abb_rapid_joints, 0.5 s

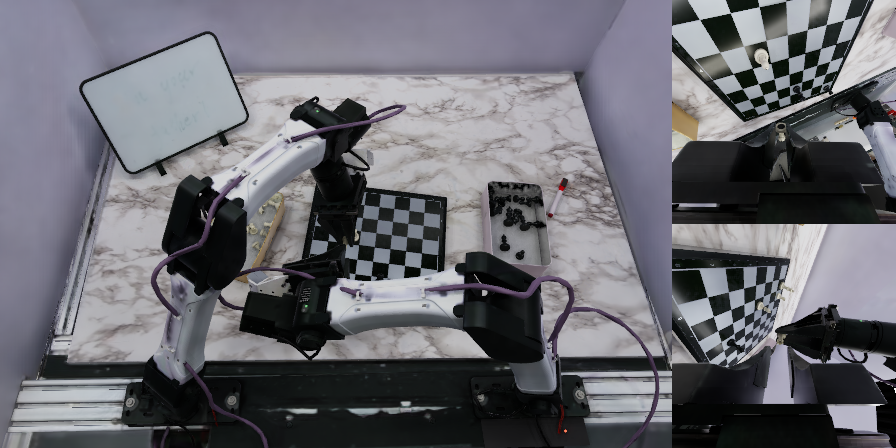R joints 80 115 84 -49 60 -26, 217 29 133, 87 -8 -49, 50 20 84, 29. L joints -38 123 110 -75 22 -22, 265 12 118, -21 -31 -93, -22 -91 35, 17. Camera -169 45 953, 48 -1 -88, -2 -100 1
T_ROB_R: MoveAbsJ [79.9,115.2,84.1,-48.5,60.3,-25.7], vmax, fine, tool0;
T_ROB_R: g_MoveTo 28.8;
T_ROB_L: MoveAbsJ [-37.6,122.8,110.3,-75.2,22.3,-21.6], vmax, fine, tool0;
T_ROB_L: g_MoveTo 16.9;

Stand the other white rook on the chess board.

T_ROB_R: MoveAbsJ [80.1,115.1,84.2,-49.4,60.3,-25.2], vmax, fine, tool0;
T_ROB_R: g_MoveTo 28.1;
T_ROB_L: g_MoveTo 0.0;
